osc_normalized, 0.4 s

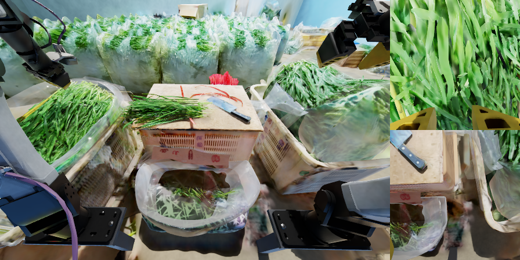R 270 -346 695, 47 1 -88, -1 -100 -2, 93. L 402 516 567, 27 11 -96, -26 -95 -19, 22. Camera -78 6 801, 72 0 -69, 1 -100 1

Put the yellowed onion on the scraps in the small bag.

[0.000, 0.000, 0.000, 0.000, 0.000, 0.000, -1.00, -0.014, 0.236, -0.035, -0.004, -0.014, 0.085, 0.54]
